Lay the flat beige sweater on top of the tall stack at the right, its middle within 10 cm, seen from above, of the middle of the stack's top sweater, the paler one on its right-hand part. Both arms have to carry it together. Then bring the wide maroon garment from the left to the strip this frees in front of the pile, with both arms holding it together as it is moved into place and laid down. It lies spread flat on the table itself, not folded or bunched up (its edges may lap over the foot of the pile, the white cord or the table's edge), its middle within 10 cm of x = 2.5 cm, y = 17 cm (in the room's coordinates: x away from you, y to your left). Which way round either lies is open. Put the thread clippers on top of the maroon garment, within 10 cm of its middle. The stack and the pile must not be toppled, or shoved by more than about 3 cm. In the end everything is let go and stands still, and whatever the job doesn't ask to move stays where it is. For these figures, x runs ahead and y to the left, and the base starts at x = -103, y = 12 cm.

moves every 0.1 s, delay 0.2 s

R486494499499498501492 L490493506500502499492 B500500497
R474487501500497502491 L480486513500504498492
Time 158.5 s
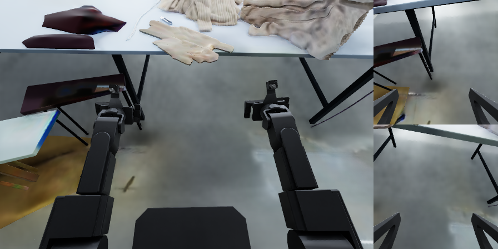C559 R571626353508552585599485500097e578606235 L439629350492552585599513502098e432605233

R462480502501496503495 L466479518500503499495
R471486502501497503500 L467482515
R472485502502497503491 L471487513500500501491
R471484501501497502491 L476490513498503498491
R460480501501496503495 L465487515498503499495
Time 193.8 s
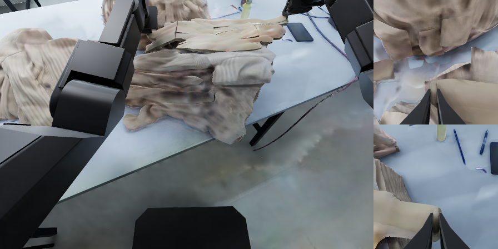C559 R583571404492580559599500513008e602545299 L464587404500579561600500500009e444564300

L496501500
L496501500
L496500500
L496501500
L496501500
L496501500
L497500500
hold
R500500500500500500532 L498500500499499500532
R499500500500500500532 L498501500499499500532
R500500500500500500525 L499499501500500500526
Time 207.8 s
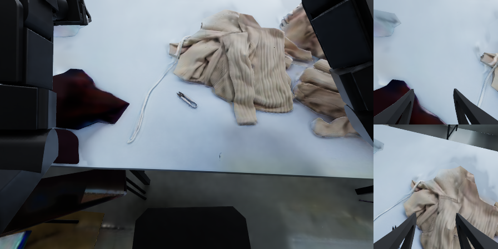C559 R541543378470554579593499536054e602557293 L421565381498566575600500503055e410573278

B498521511
B498521511
B498521511
B498521511
B498522511
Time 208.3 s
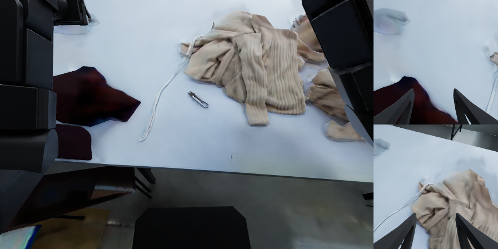C559 R541543378470554579593499536054e602557293 L421565381498566575600500503055e410573278

B498522511
B498522510
B498521511
B498521511
B498521511
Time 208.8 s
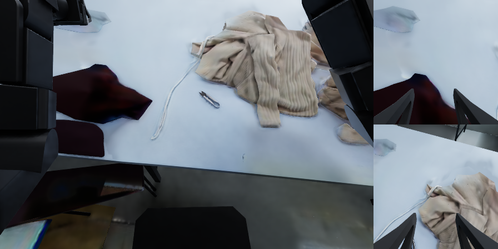C559 R541543378470554579593499536054e602557293 L421565381498566575600500503055e410573278

B498521511
B498521511
B498521511
B498521511
B499521511
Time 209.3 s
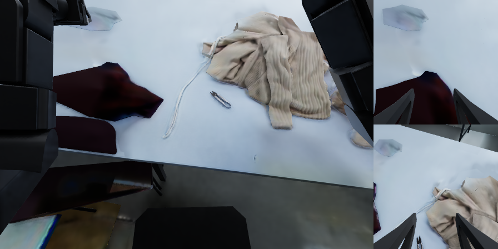C559 R541543378470554579593499536054e602557293 L421565381498566575600500503055e410573278

B499521511
B499521511
B498522511
B498522511
B498522511
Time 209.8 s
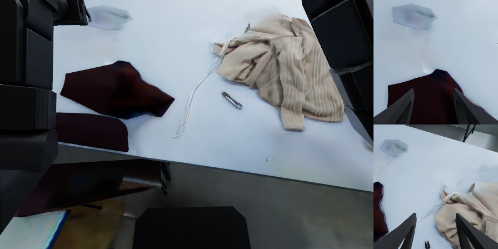C559 R541543378470554579593499536054e602557293 L421565381498566575600500503055e410573278

B498521511
B498521511
B498521511
B498521511
B498521511
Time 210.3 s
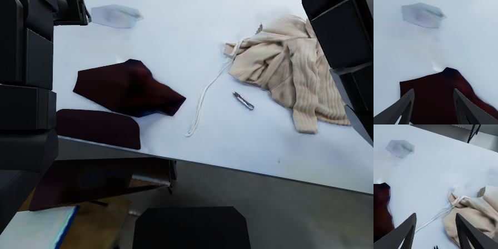C559 R541543378470554579593499536054e602557293 L421565381498566575600500503055e410573278

B498521510
B499521511
B499521511
B499521511
B498522511
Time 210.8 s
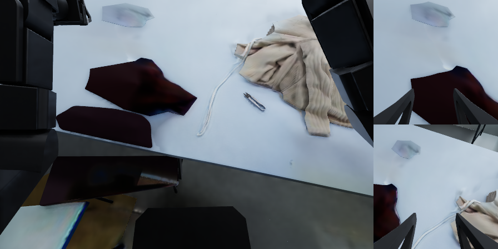C559 R541543378470554579593499536054e602557293 L421565381498566575600500503055e410573278

B498522511
B498522511
B499517508
B499511504
B499506502
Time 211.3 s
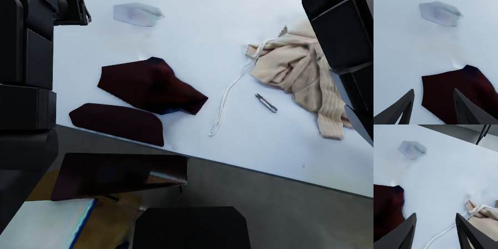C559 R541543378470554579593499536054e603557293 L421565381498566575600500503055e411573279

hold
hold
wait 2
R496514495499497499500 L499509500
R493528490497494498500 L497518501499501500500
R492540486494493497500 L496527500
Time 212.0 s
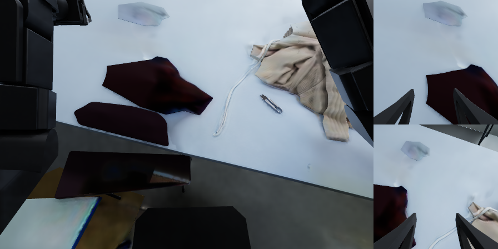C559 R539546377469555578593499538054e602559292 L421565382498565576600500502055e410574278

R496528491496496497500 L495522500497500500500
R499524492497497497500 L494521500497500500500
R499527490497496497500 L494521502
R498538487495494496500 L492528501497499500500
R501529491495496496500 L494524499496499500500
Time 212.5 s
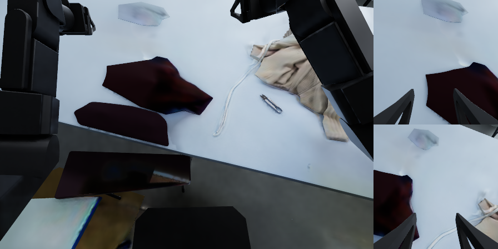C559 R534560372463561570588499547054e602563289 L420575383499566575600500501055e410576276

R503526493496498497500 L494522500496500500500
R501528492496496497500 L495521502
R499541487494495496500 L494527501497500500500
R503532492495498496500 L496523499496500500500
R504529493496498496500 L496523499497500500500
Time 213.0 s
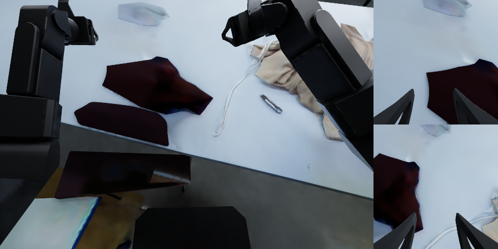C559 R530572367460566564584498555054e603567286 L418583383499568574600500501055e410577275

R503530493496496496500 L496523501498501500500
R502541489494495495500 L495530500496501500500
R505533492494498496500 L495525499496500500500
R504530493495498497500 L496523499497500500500
R502531492496496497500 L496523501498500500500
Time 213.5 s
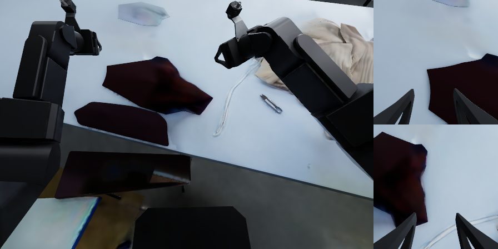C559 R527586363458572556579498561054e603570283 L417593384500570571600499500055e410578274

R501540489494495496500 L496528500496500500500
R503533491494497496500 L497525498496500500500
R504525494496499497500e498506495 L499521499497501500500
R502520495497498498500e498506496 L500518500
R501522495497498498500 L499517499
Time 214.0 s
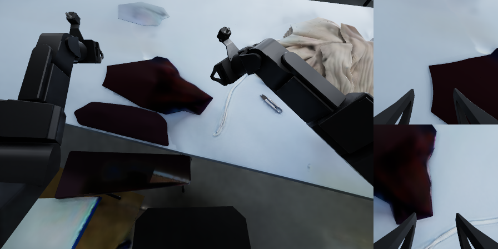C559 R525598359457576549574498568054e602572281 L415600385500571571600500500055e410578273

R499516497497499498500 L500514499
R498512498 L501512499498500500500
R497512497499498499500 L501512499
R498513496 L502511500
R500512497498499498500 L502510500
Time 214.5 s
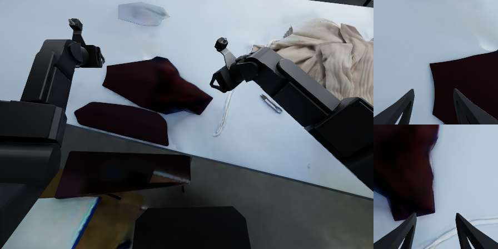C559 R525605357457578545572499570054e602574280 L414605385500572570600499500055e410578273

R499512497498499498500 L502510500498501500500
R498511498 L502509500
R498508498499499499500 L502506500
R499506498 L503504500
R500504499 L503502501
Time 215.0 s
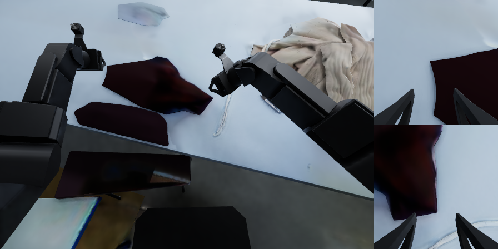C559 R525608356457579543571499571054e601574280 L413608385500573569600499500055e410578273

R500503500 L503501501
R500503500 L503501501
R500503500 L503502501
L503502500
L502501500
L502500500
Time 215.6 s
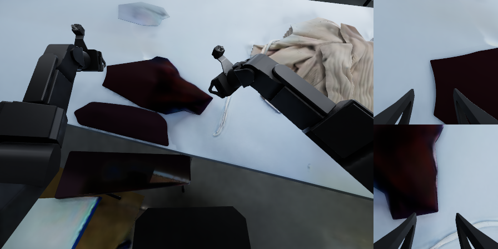C559 R525609356458580543570499571054e601575280 L413609384501573568600500500055e410578273

L502500501
L502500501
L502500500
L502501500
L502500500
L502499501
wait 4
R493510508499500499500 L500511507498500501500
R485520516498500498500 L501522515496499501500
R487518514497500498500 L501520513496499500500
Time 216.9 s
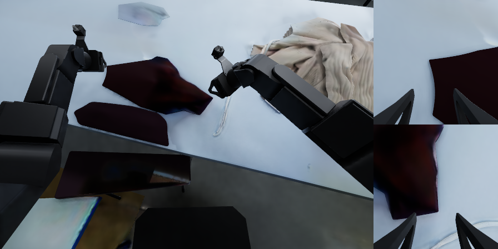C559 R523613356458581541570500571054e599575282 L414612386500574568600500499055e411577276

R492513516499501498500 L501520511497499499500
R497514520500502498500 L496525510497499501500
R496518514 L495527506496499501500
R498516508 L499522502
R503511506 L498518499
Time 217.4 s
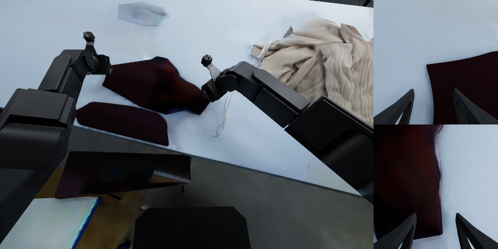C559 R517623361459583539570501571054e592576285 L415622392500576565600500500055e414573282

R505514503 L497516498
R506513501 L498514497
R507510500 L499510496
R507510499498501497460 L500509495497500500460
R507510499499501497460 L500509495498500500460
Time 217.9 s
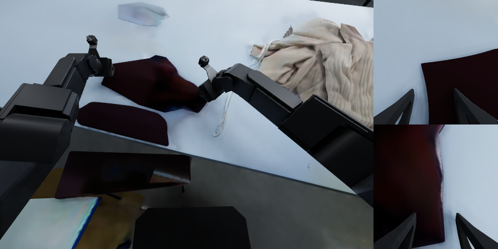C559 R516623363457581541570501572048e590576286 L415623393501575567600499499049e416571285

R510510500498501497460 L497510494498499501460
R505511494497500498477 L503511494497501500478
R506510495498500498490 L503509495498500500491
R505509495498500498490 L502508496498500500491
R505509495498500498490 L502507496498500500491
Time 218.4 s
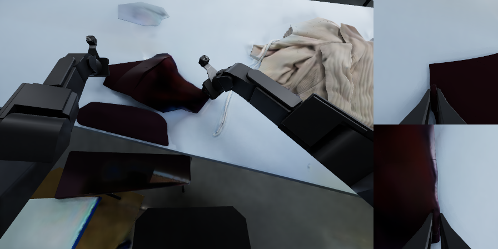C559 R517623364459581542570499571010e589576287 L414624393500575566600500500009e416571285

R503499496 L503497496
R502490497 L505487496499500500491
R499480498500500500490 L505478498
R497471502 L503470501504500499491
R495465504503499503490 L500461505506500500492
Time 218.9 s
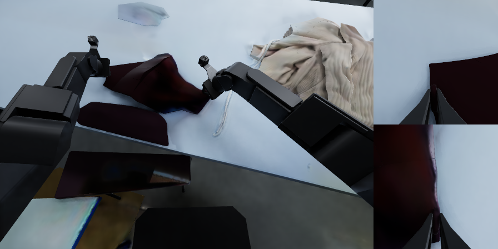C559 R517622362462584539571500570010e589576287 L417623390500579562600501499009e416573283

R497463506503500503490 L496455508507499500492
R500468508504500502490 L493462509506499500492
R502475510505500502490 L489472508506498500492
R503481508504500502490 L486479506505498500492
R504483508503500502491 L486480506504498500492
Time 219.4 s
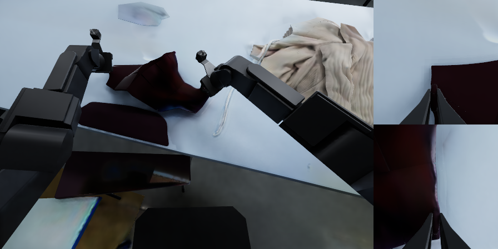C559 R515617361461584538570501571010e590575287 L421617390501578563600500497009e416575281

R503483508503500502490 L485480506504498500492
R503483508503500502491e502498500 L485480507504498500492
R503485507503500501491 L487485504503498501492
R501492504 L493488504
R500497501 L500491504
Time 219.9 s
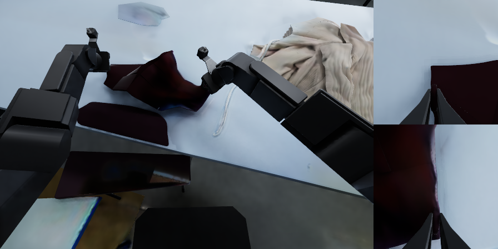C559 R515613362459582539570501571010e590575287 L417614390500577564600501499009e415574281

L500494503
L500497502
hold
hold
hold
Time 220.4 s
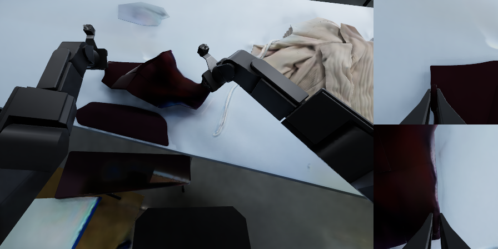C559 R515613362459582540570500571010e590575287 L417613391500576565600501499009e414574281

hold
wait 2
R501479499501500501491 L501479500503501499492
R502458498 L502457500506502499492
R503444500504500504491 L504443500509503500492
R503443499505499504491 L506447498509503500492
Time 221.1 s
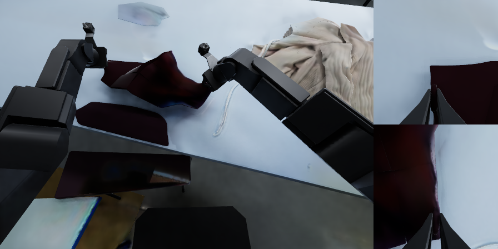C559 R517604362460582540571500570010e593573287 L418602391501573568600500498009e413574280

R516460491503499503491 L522462492507502500492
R533471491502499503491 L528471487507500500492
R543486490501500501491 L538485483506501500492
R542498489500501500491 L543494483504501499492
R540502487499500501491 L545496484504502499492
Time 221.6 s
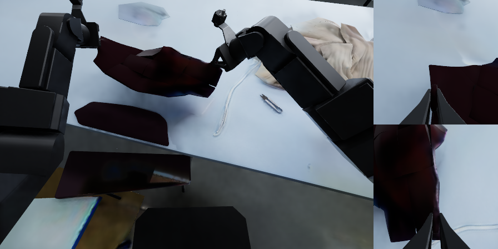C559 R525585360454577545569498573009e601569285 L425586388501566575600501498009e413577278

R528508490 L530499489502502500492
R530509490498502500491 L530501488502502500492
R531506487499500501491 L533502486502500500492
R543506486 L545500483503501499492
R533509491497502500491 L534504487
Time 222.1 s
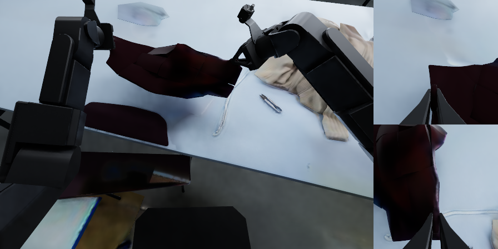C559 R538582356451574546567498575009e613566278 L438582382500561579600500500009e420583275

R530509490 L532501488501502500492
R533507488498500502491 L533500486502500500492
R542506488 L542499484503502499492
R534508491497503499491 L535503486501503499492
R525509491497502500491 L525503488501501500492
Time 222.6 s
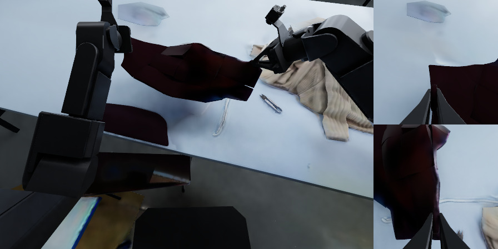C559 R555581352450573546566498575009e623561268 L454581377501558582600500499009e428588273

R522507491498500501491 L521502490
R526508492 L526502490
R524509494497503500491 L522503491501502500492
R518510494497502501491 L517503492
R516509495497502501491 L514504492e512507494
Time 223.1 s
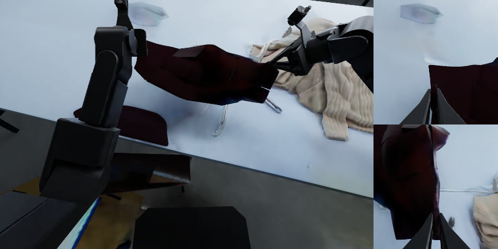C559 R561580349448572546564497576009e629558263 L461580374500556583600500500009e433591272

R517510496497503500491 L515504493e513507495
R517510496497503500491 L516503493
R516510496497502500491 L512503494500500499492
R516509497497502500491 L513504494
R515510498496503500491 L512505494
